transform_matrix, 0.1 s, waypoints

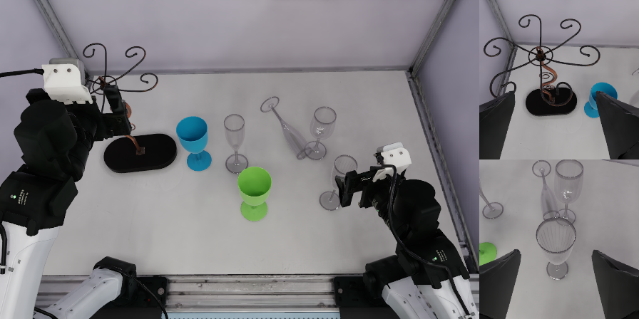R 210 -243 232, 93 28 -25, 29 -96 0, 79. L 261 288 422, 98 6 -18, 6 -100 -1, 90. Camera -184 2 958, 51 2 -86, 0 -100 -3
right matrix: 0.238 0.285 0.929 0.210 0.071 -0.958 0.276 -0.243 0.969 0.001 -0.248 0.232; gripper: 0.079
left matrix: 0.179 0.060 0.982 0.261 0.000 -0.998 0.061 0.288 0.984 -0.011 -0.179 0.422; gripper: 0.090

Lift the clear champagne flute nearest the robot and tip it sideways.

right matrix: 0.509 0.287 0.811 0.244 0.158 -0.958 0.239 -0.233 0.846 0.006 -0.533 0.179; gripper: 0.077
left matrix: 0.179 0.060 0.982 0.261 0.001 -0.998 0.061 0.288 0.984 -0.010 -0.179 0.421
